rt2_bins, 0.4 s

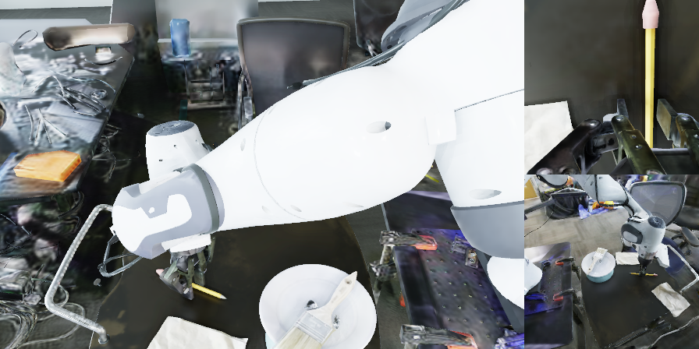R 581 -35 14, 0 4 -100, -41 -91 -3, 35. Camera 406 464 633, 7 -82 -57, -100 -8 0

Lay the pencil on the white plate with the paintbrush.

0 128 128 131 128 128 128 183
